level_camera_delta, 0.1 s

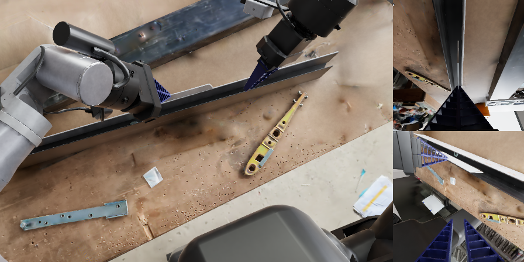R 106 656 216, -56 71 -43, 57 71 43, 21. L -67 742 219, 41 90 12, -29 0 96, 2. Camera 891, 0 98 18, 100 0 0

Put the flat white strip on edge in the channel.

R500500500500500500499 L498504501500499503498
